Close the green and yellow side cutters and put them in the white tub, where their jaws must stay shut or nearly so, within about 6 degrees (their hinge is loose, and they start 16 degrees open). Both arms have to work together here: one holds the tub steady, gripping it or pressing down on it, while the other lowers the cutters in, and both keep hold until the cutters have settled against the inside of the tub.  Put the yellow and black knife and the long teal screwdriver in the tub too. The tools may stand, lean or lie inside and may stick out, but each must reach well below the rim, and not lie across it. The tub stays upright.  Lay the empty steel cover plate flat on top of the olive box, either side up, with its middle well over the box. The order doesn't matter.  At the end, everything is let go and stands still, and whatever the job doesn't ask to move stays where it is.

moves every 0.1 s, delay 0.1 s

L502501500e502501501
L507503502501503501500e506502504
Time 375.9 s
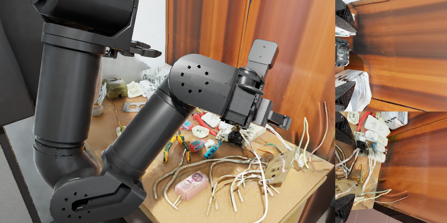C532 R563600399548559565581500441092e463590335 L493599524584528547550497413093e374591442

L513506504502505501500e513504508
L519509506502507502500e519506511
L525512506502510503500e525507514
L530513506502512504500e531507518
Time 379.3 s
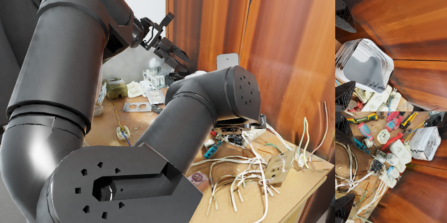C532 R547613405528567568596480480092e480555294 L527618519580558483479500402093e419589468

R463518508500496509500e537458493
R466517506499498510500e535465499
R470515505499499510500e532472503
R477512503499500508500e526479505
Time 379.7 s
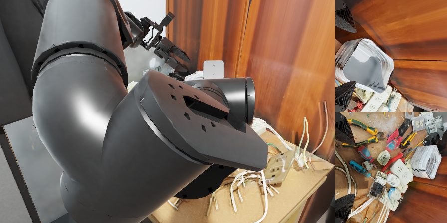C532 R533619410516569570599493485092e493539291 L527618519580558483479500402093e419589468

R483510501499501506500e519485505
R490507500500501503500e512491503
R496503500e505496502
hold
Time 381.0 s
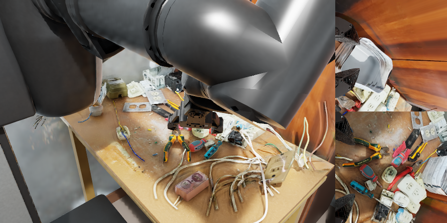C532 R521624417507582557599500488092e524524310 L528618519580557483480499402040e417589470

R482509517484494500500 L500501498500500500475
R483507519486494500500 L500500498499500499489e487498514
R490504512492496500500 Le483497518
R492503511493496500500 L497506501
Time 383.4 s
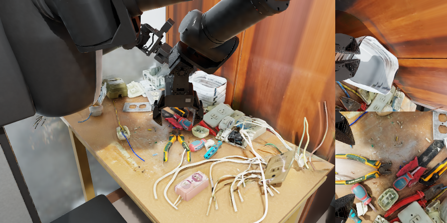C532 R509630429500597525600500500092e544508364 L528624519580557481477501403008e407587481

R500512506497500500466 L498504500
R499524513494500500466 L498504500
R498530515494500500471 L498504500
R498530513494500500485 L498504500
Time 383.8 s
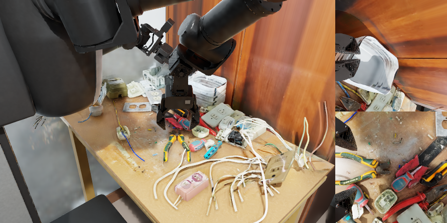C532 R509637433500598519600500499062e543511372 L528624519580557481477501403008e407587481

R498526508496500500500 L498504500
R499521506 L498504500
R500520502498500500500 L498504500
R500520501 L498504500
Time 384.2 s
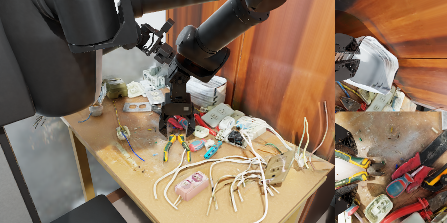C532 R509646436501599515600499499060e542516381 L528624519580557481477501403008e407587481

R499513499499500501468 L498504500
R499506498499500501468 L498504500
R500502499500500500475 L498504500
R501502499500500500483 L498504500
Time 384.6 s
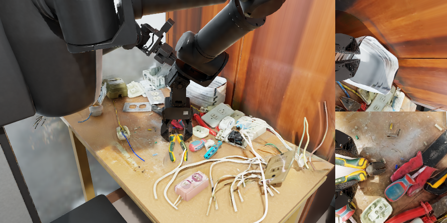C532 R509649436500599514600500500046e541519383 L528624519580557481477501403008e407587481

R501502499500500500483 L498504500
R501502498500500500483 L498504500
R498498509 L498504500
R494494520 L498504500
R494482526503502500490 L498504500
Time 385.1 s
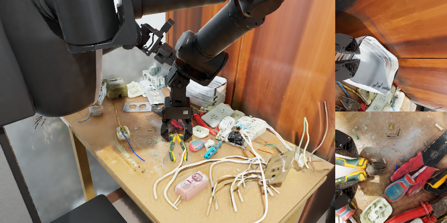C532 R508648438500599513600500500046e541518384 L528624519580557481477501403008e407587481

R496472523504504499490 L498504500
R501461516505506499490 L498504500
R501453515507507500490 L498504500
R503460511507506500490 L498504500
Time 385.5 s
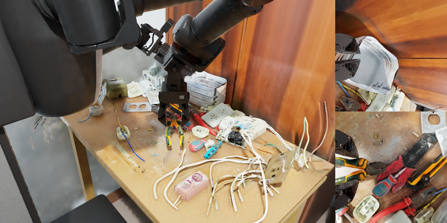C532 R507636445502598518600500493046e540513384 L528624519580557481477501403008e407587481

R501469509506504500490 L498504500
R500484504503502500490 L498504500
R500493503 L498504500
L498504500
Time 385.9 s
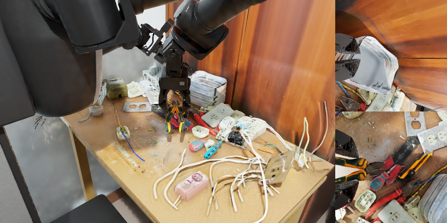C532 R508626448503597524599500488046e542508378 L528624519580557481477501403008e407587481

L498504500
L498504500
L498504500
L498504500
L498504500
R505494509503504499490 L498504500
R511488518507508497490 L498504500
R515483525510511496490 L498504500
R516481527512512496490 L498504500
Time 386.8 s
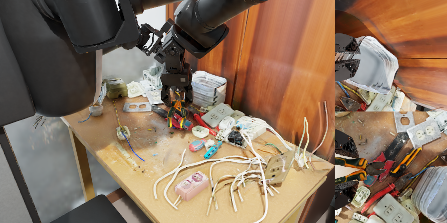C532 R512622453508595531598498480046e542508377 L528624519580557481477501403007e407587481

R516480529512513495490 L498504500
R516480528512513495490 L498504500
R514480529512513496490 L498504500
R516481528512513496490 L498504500
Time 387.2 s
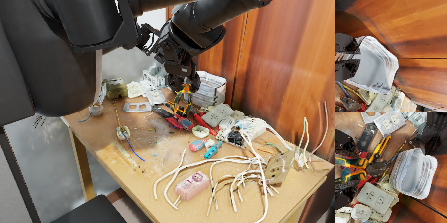C532 R520613465523587544592496460046e543510375 L528624519580557481477501403007e407587481

R515482529512511495490 L498504500
R513484528511510495490 L498504500
R508490520508507497490 L498504500
R509492521507506497490 L498504500
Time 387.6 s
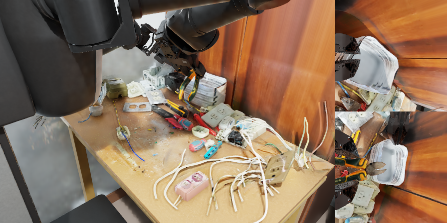C532 R526606477537577553584497445046e542514378 L528624519580557481477501403007e407587481

R514492527508506496490 L498504500
R515491531509506495490 L498504500
R515494530509505494490 L498504500
R514497532508503494490 L498504500
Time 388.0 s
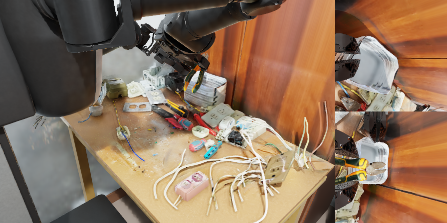C532 R533602487547567558578499438046e541518383 L528624519580557481477501403007e407587481

R515498533508503494490 L498504500
R510499521505502497490 L498504500
R509501520505501497490 L498504500
R514500528506501495490 L498504500
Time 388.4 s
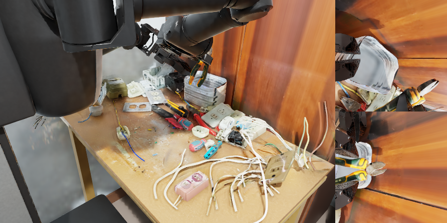C532 R538600498553558562576500435046e538523390 L528624519580557481477501403007e407587481

R515501533507501493490 L498504500
R509502520504501496490 L498504500
R507514516502501498490 L498504500
R510522521503501497490 L498504500
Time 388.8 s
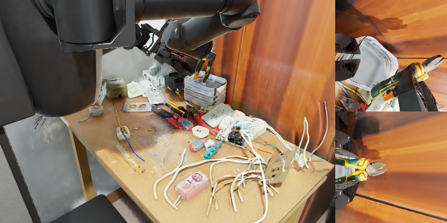C532 R543600508558549565575500434046e535528396 L528624519580557481477501403007e407587481

R507519516502501497490e490526509 L498504500
R502525505499501500490e492525502 L498504500
R501532502498501503490 L498504500
R499525500 L498504500
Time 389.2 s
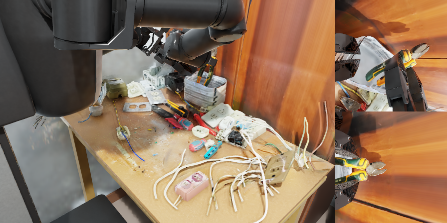C532 R546611513559548565574500432046e531537400 L528624519580557481477501403007e407587481

R498524499498501501490 L498504500
R499527500498501502490 L498504500
R498524499498500502490e494518498 L498504500
R499519498498500501490e496516497 L498504500
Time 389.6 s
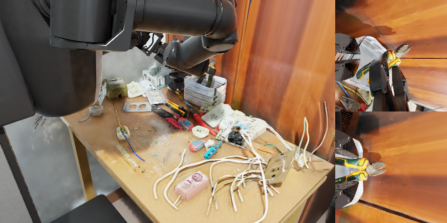C532 R545620513558551563573500432046e528542401 L528624519580557481477501403007e407587481

R500517500498500502490 L498504500
R499513500 L498504500
R499510501 L498504500
R499512501499500501490 L498504500
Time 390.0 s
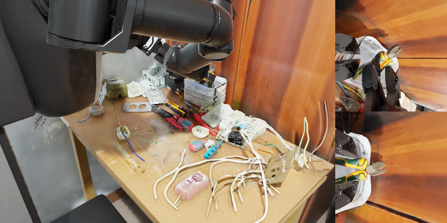C532 R546625513558554562573500432046e527546400 L528624519580557481477501403007e407587481

R498513500 L498504500
R498508500499500501490e497511496 L498504500
R499507500e498511495 L498504500
R501506500499501501490 L498504500
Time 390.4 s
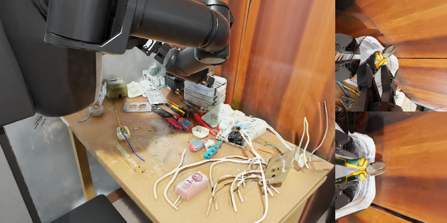C532 R545628513557555561573500432046e525549400 L528624519580557481477501403007e407587481

R500507499 L498504500
R498506501499499501490 L498504500
R498507501 L498504500
R499507500e497509497 L498504500
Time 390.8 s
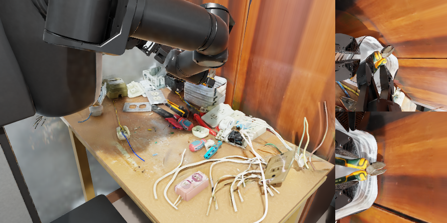C532 R546630513557556560573500432046e525551400 L528624519580557481477501403007e407587481

R498506500e497509497 L498504500
R498506499 L498504500
R498504499 L498504500
R498504498 L498504500
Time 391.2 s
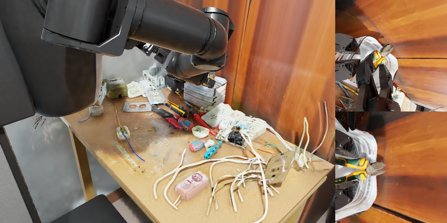C532 R546631513557556560573500432046e524552400 L528624519580557481477501403007e407587481

R498504498 L498504500
R498504499 L498504500
R498504499 L498504500
R498504498 L498504500
R498504498 L498504500
R498504498 L498504500
R498504498 L498504500
R498504498 L498504500
R498504498 L498504500
R498504499499500501514 L498504500
R498504499499500501512 L498504500
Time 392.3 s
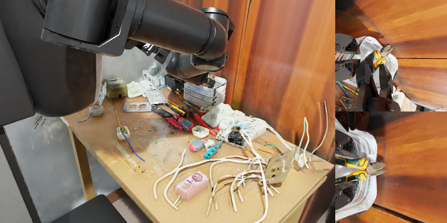C532 R546631513557556560573500432046e524552400 L528624519580557482477501403007e407587481

R498503499499500501510 L498504500
R501498501 L498504500
R501497501 L498504500
R501498501 L498504500
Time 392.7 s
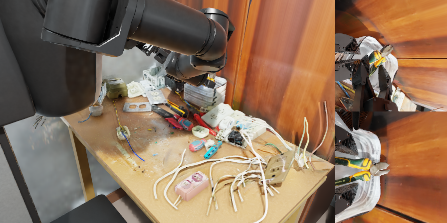C532 R545632513556557560573500432056e524552399 L528624519580557481477501403007e407587481

L498504500
R497488496 L498504500
R493477492 L498504500
R492470491 L498504500
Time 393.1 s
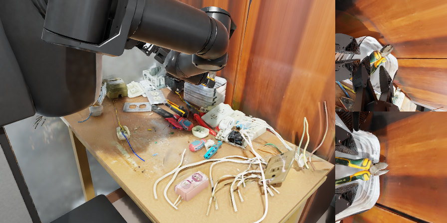C532 R544628511556558559573500432056e526550398 L528624519580557481477501403007e407587481

R492470491 L498504500
R492468488499500501500 L498504500
R492467486 L498504500e494497507
R495472490500499501500e511490486 L498504500e493497508
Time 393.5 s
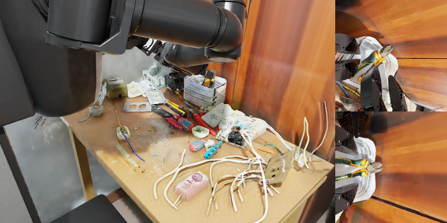C532 R541616506556559559573499431056e532544393 L528624519581556481477500403007e406586482

R497479483498500503469 L497504500
R497480474496501505469 L498504500
R498479474496500504476 L498504500
R501489473496500504491 L497496500
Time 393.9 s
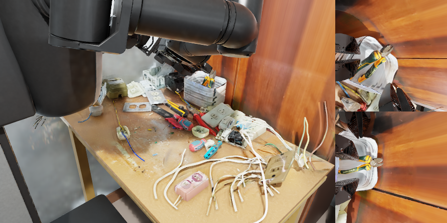C532 R539609497553564555573500431029e537539385 L528624519580557481477501403007e405586483

R502502468495500506500 L497489500
R503509465494501506500 L498483500
R504508466494501506500 L498475500501497499540
R503509466493500506500 L495471501501494499540
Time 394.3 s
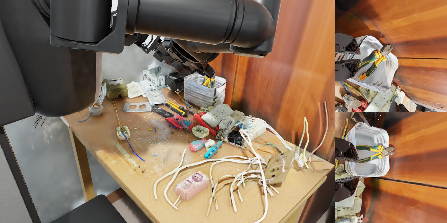C532 R540611485548572550572500431027e541536376 L526621519579558482479499402012e404586484

R505509467494501506500 L493472499500494498540e490501500
R504509467494501506500 L493478498500495498540e491501500
R504510466494500506500 L493484500501496499540
R504510466494500506500 L494486499501496499531
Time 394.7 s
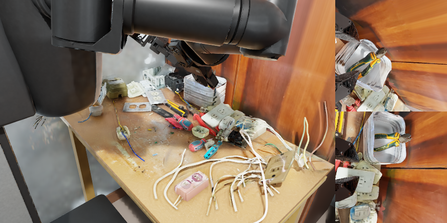C532 R541615471541581543572500430027e543534367 L523613519581558489487499401063e402586483

R504511465493501506500 L497490499500498499517
R504511465493501506500 L500494498500500499506
R504511466494501506500 L501497499
R504512465494501506500 L501497498
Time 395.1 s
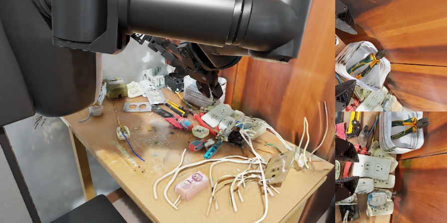C532 R542620457533588535571500430027e544531358 L521610519581558492490500401088e401587482

R504512464493501506500 L501497498
R505511465493501506500 L501497498
R505510468494501506500 L501498499
R505509471495501505500
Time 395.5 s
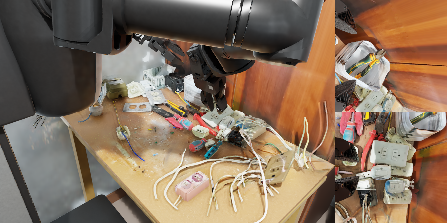C532 R542624443525593526571501429027e543529350 L522610519581557491489500401088e401587482

R504508476495501504500
R503507481496501503500
R503505486498500502500 Le497498505
R502504488498500502500 Le497498505
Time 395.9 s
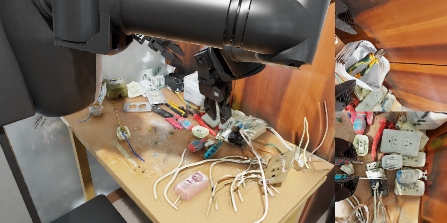C532 R543627434520596520570501429027e543528345 L522610518581557491489500401088e401587483

R502503489
R502503491498501501500
R501503492
R501502494498500501500
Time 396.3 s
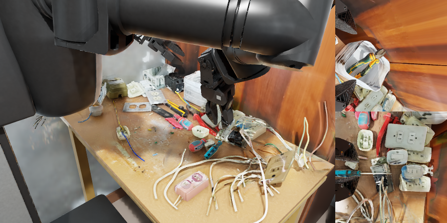C532 R544629430518597518570500429027e542528343 L522610519581557491489500401088e400586483

R501502494
R502502494
R501502493499500501500
R500502495
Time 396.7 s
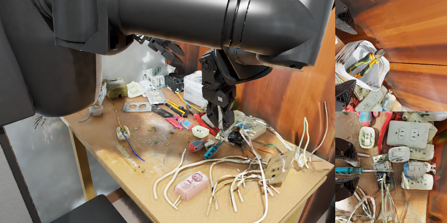C532 R544629428517597517570500429027e542528343 L522610519581557491489500401088e400586484

R501501498
hold
hold
L498503497e499502496
L491510490e493508485
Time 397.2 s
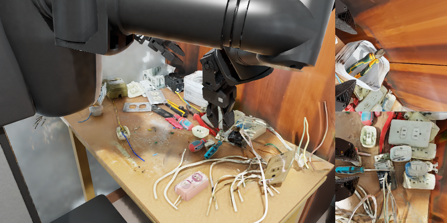C532 R544630427516597516570500429027e542528342 L522610519582557492489500401088e399587481

L481521479e486514470
L469530470498500502500e478518456
L457535466498499503500e472517444
L446536467498497504500e466513436
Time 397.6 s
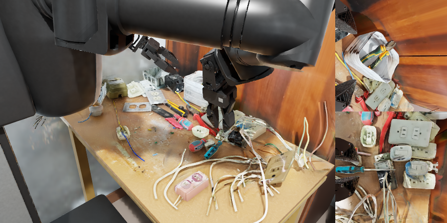C532 R544630427516597516570500429027e542528342 L511619509580559492490501401088e392591467

L435537468498495507500e463506432
L429535472499494509500e463498432
L428530475500495510500e466491437
L431525479500495511500e471487445
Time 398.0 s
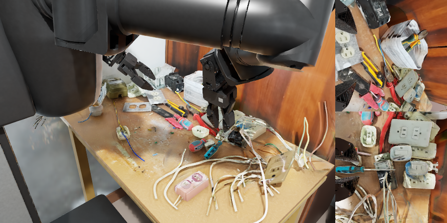C532 R544630427516597516570500429027e542528342 L484632499574568497496500400088e379592444

L443518483499495510500e478487458
L464510489499497506500e487490474
L485504495e494495489
L495502499
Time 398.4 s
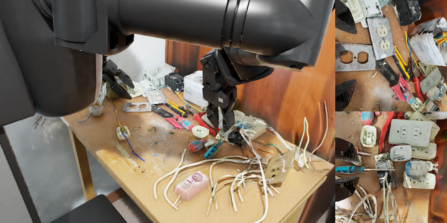C532 R544630427516597516570500429027e542528342 L469637495567574500500500400088e372589431

L498501499
hold
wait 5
R503510503498500502492 L505511500500501500500
R507519506495500505492 L510521500500502500500
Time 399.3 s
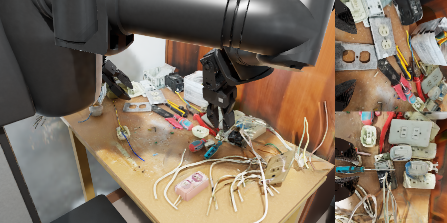C532 R544630427516598516570500429026e542528343 L468637495567574500500500400088e371589431

R506523507495500505494 L511526498e495502517
R506523506496500504500 L512525498500502500500e492502521
R503521503496500503500 L506521499500503501500
R502518502497500502500 L504516498
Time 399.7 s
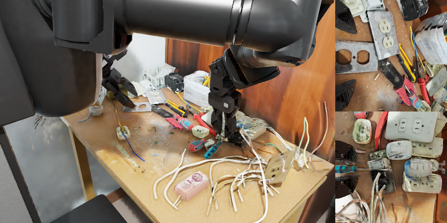C532 R547638430510599510570500429020e543530352 L472646494567574499498500400088e370589436

R500517502 L503513500e493499515
R500517501 L503514500e489498518
R499510500499500501480 L500510500500501501468
R498504500499500501480 L500504499500501501468
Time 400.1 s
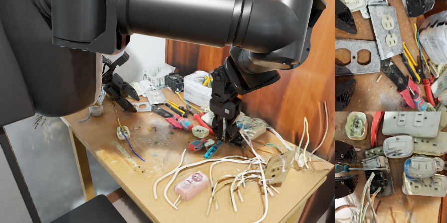C532 R548644430508599508570500429017e543533356 L473652495567574498497500400086e368589440

R498501501500500501487 L501501499500501500473
R498501501 L497502500500500501486
L497503500500500501488
R498500500 L497503500500500501488
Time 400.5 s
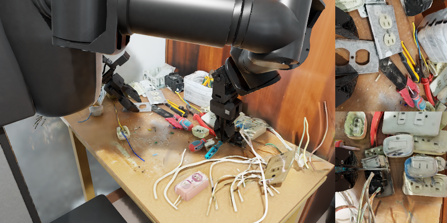C532 R548645430508599508570500429003e543533357 L474651494568573498496500400068e368589441

R498500500 L497503500500500501488
R497489501501500499497 L493501495
R496477501 L488499490
R498465506503500497497 L488494489499499501490
R500461510505500496497 L491489491500498500490e480491505
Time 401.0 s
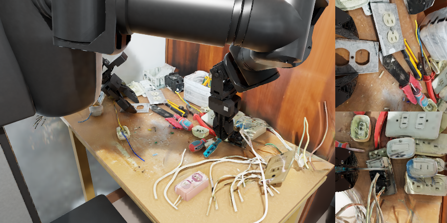C532 R547640430509599508570499429003e544531354 L471651492567574498497500400068e365588439

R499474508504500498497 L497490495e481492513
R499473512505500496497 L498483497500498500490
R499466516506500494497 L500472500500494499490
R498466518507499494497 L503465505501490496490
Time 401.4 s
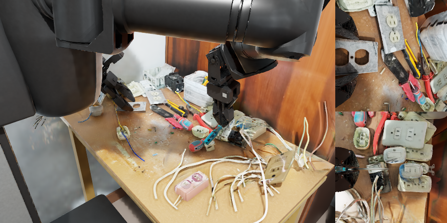C532 R546626434515598515570500429003e544527350 L469643491567574502503500400063e360585440

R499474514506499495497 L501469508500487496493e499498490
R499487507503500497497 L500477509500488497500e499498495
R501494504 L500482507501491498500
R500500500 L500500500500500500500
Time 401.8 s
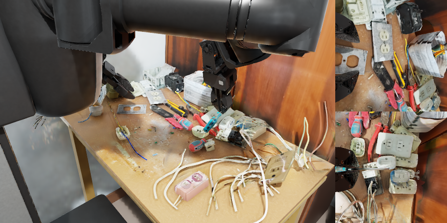C532 R546620437519596519571500429003e544525348 L468635494568572513518500402056e360585437

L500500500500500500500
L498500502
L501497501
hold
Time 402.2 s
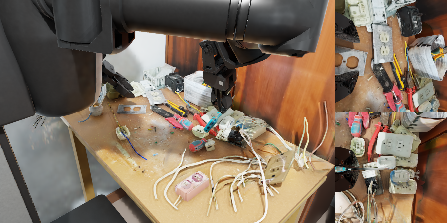C532 R546620437520596520571500429003e543525348 L468634495568572514519500402056e361585436

hold
L501500501500501500500e502501497
L501503501500504499500e507502491
L501509499500508500500e513503484
L495517494500510503500e517503480
